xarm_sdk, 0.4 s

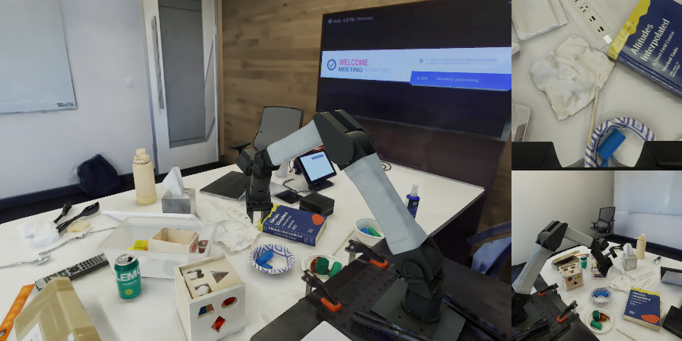R 507 -30 157, 40 -29 -87, -61 -79 -2, 27. Camera -100 571 642, 67 -65 -34, -69 -72 3
arm.set_servo_cartesian([507.0, -30.4, 157.4, -178.9, -29.7, -38.1])
arm.set_gripper_position(311)

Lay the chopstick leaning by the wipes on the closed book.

arm.set_servo_cartesian([537.3, -47.6, 77.6, -180.5, -29.1, -47.3])
arm.set_gripper_position(309)
